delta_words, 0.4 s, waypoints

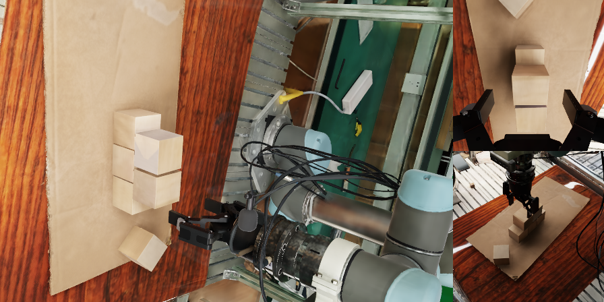R 465 449 -367, -1 100 0, -99 -1 16, 87. Camera 622, 73 57 -37, 62 -79 0

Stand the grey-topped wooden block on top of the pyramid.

R left 4 down 56 near 91 cw 30 open 1
